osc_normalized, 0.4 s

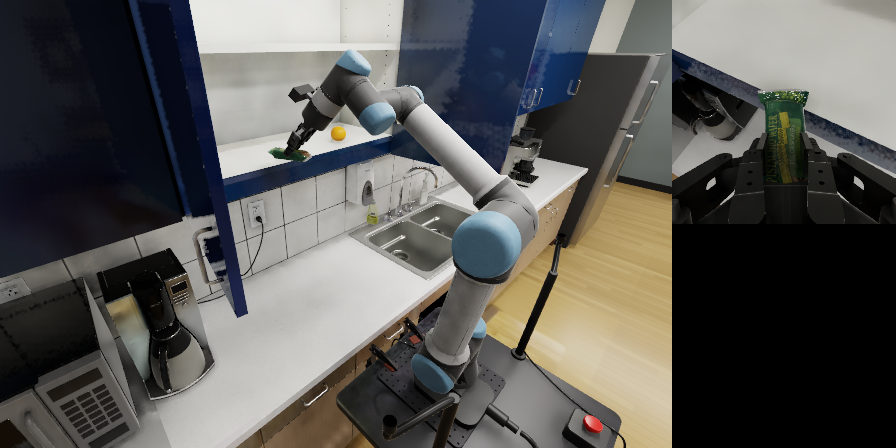R 499 239 897, 56 30 -77, 48 -88 0, 27. Camera -254 724 1158, 66 -57 -50, -65 -76 0

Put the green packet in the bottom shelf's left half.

[0.312, 0.007, -0.011, -0.001, -0.001, 0.002, 1.00]
